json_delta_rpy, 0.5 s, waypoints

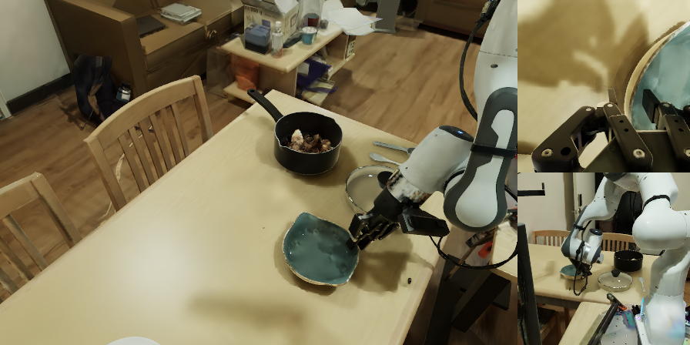R 422 422 33, 31 35 -88, 57 67 47, 36. Camera 359 1027 800, 35 -63 -69, -86 -50 2

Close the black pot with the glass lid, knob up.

{"arm": {"position": {"x": -9.8, "y": -70.3, "z": 103.7}, "rotation": {"roll": -7.3, "pitch": 2.7, "yaw": 13.8}, "grip": 0.63}}
